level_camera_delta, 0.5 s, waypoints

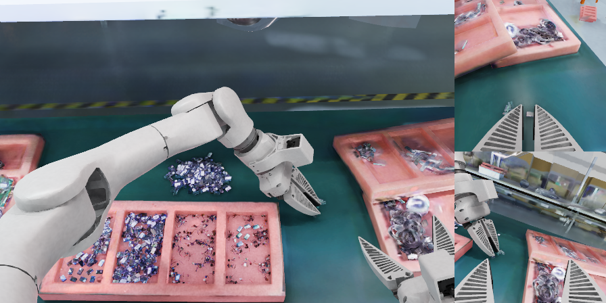R 295 632 358, -2 37 93, 94 -31 15, 119. L 186 767 504, 63 76 -13, -21 0 -98, 17. Camera 796, -1 75 66, 100 1 0

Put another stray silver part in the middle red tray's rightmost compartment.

L501504497500501500501
